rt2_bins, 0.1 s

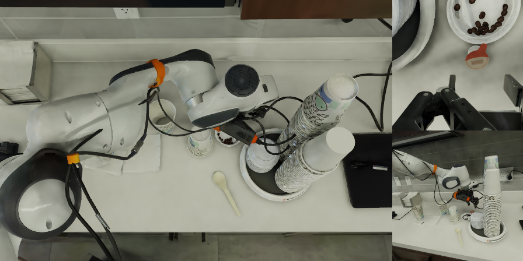R 760 -128 80, 30 -3 -95, 8 100 0, 60. Camera 331 -176 953, 32 16 -93, 42 -91 -1

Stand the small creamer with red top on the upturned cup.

0 128 128 126 128 128 127 73
